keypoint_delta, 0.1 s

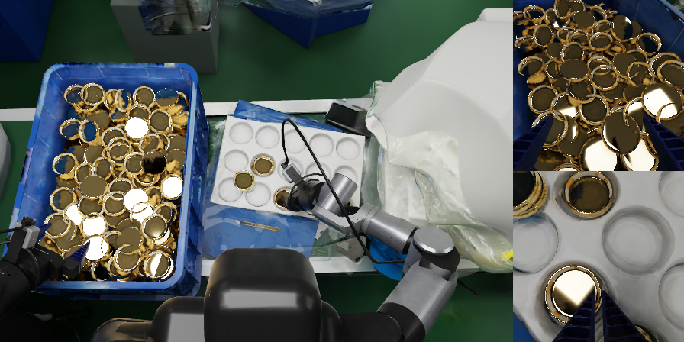R 104 1277 426, -33 85 41, 77 0 64, 10. L -435 962 222, 32 60 73, 92 0 -40, 103. Camera 1304, -1 93 36, 100 1 0

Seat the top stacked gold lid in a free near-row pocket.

R499487500504501503497501497
